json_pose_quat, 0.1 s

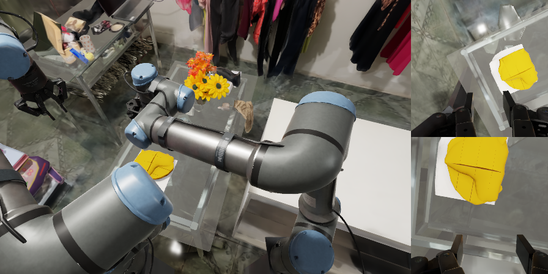R 426 175 284, -1 -1 -100, 99 -13 0, 60. L 357 457 503, -1 -1 -100, 76 -65 0, 36. Camera -95 -11 1031, 56 2 -83, 1 -100 -2
{"right": {"position": [0.426, 0.175, 0.284], "rotation": [0.002, 0.750, 0.661, -0.005], "gripper": 0.060}, "left": {"position": [0.357, 0.457, 0.503], "rotation": [0.002, 0.907, 0.421, -0.004], "gripper": 0.036}}

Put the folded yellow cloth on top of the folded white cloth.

{"right": {"position": [0.427, 0.173, 0.293], "rotation": [0.001, 0.750, 0.661, -0.003]}, "left": {"position": [0.357, 0.457, 0.504], "rotation": [0.002, 0.907, 0.421, -0.003], "gripper": 0.035}}
